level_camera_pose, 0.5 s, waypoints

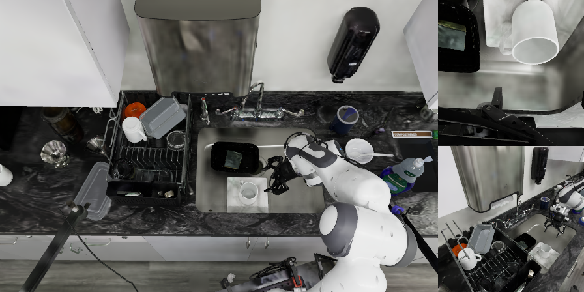R 179 1292 496, -68 73 -6, 9 0 -100, 88. Camera 1330, 0 89 45, 100 0 0
R545823374432573494509500400088

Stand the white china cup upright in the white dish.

R545819372437577495508500400088
